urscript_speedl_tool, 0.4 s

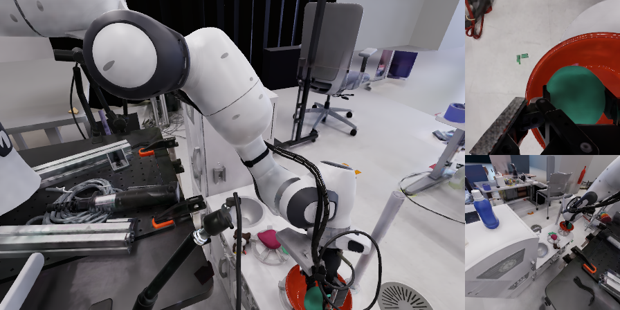R 206 629 305, -5 93 -37, -31 34 89, 56. Camera 701, 0 55 83, 100 0 0

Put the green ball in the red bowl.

speedl(in_tool([0.002, -0.003, -0.019, -0.02, -0.02, 0.02]), a=5)
rq_move(37)
